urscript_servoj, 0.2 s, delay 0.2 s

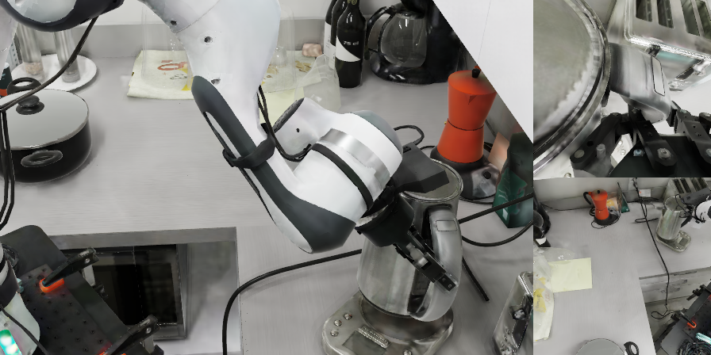R joints -33 26 -8 -114 -126 175 -68, 533 -407 201, 45 -54 -71, -52 -80 28, 34. Camera -119 -788 911, 51 62 -60, 77 -64 0
servoj([-0.5806, 0.4472, -0.1332, -1.9961, -2.1989, 3.0465, -1.1796])
rq_move(156)

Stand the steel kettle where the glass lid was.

servoj([-0.5775, 0.3635, -0.1393, -2.0541, -2.1798, 3.0449, -1.1784])
rq_move(255)
